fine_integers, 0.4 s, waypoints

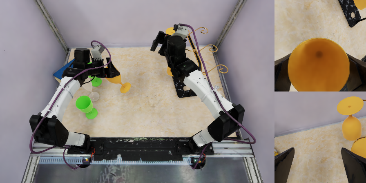R 443 -122 358, 98 8 -18, 1 -93 -36, 86. L 353 145 241, 58 -62 -53, -39 -78 48, 81. Camera -162 -15 954, 48 3 -87, 1 -100 -3
44259,-12225,35775,-21876,3237,-17972,8558,35297,14507,24132,22892,-2451,9662,8119

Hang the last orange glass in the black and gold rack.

43647,-10487,34684,-18774,6467,-16286,8676,39411,15750,28850,20078,957,8110,7006
